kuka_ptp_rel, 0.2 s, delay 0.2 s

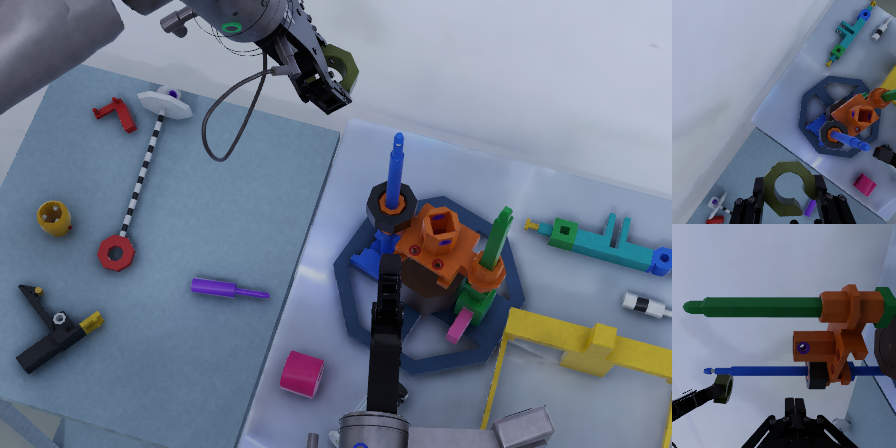R joints 5 14 -55 -110 86 -45 -19, 452 26 159, 98 22 1, 1 1 -100, 0. L joints -115 32 104 -75 -75 68 -35, 555 116 276, 28 -29 -92, -79 -61 -5, 46. Camera 104 -29 1031, 39 12 -91, 29 -96 0

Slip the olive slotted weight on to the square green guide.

R: PTP_REL {A1 0.00, A2 -0.12, A3 0.13, A4 0.13, A5 0.06, A6 0.08, A7 0.44}
L: PTP_REL {A1 0.11, A2 -4.93, A3 1.24, A4 1.96, A5 -7.83, A6 -2.71, A7 4.62}
L: GRIP(1.0)
